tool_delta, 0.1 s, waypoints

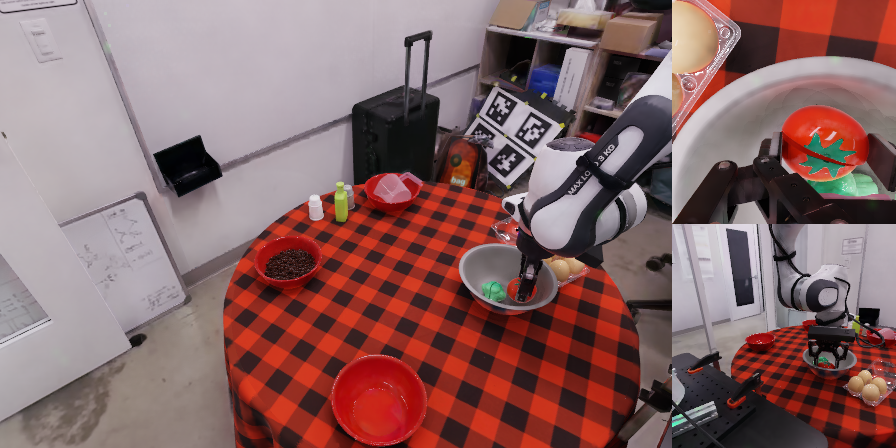R 363 660 591, 0 100 -1, -44 -1 -90, 59. Camera 709, -3 62 79, 100 5 0

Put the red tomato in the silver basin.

R498497506501499499461
